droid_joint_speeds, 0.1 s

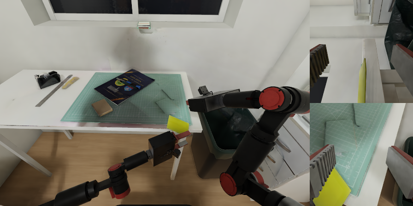R joints 143 -109 -86 -112 -4 117 -18, 525 -169 119, 71 27 -65, 35 -94 -1, 51. L joints -96 -91 160 -92 40 7 44, 420 -132 3, 42 -91 0, 0 0 -100, 62. Torso joints 411. Base. Head 0 42. Camera 105 0 487, 74 -1 -67, 0 -100 1

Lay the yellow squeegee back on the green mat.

[0.00, 0.00, 0.00, 0.00, 0.00, 0.00, 0.00, 0.31, -0.12, -0.03, -0.06, 0.16, -0.07, -0.07, -0.03, 0.62, 0.000, 0.000, 0.000, 0.00, 0.00, 0.00]
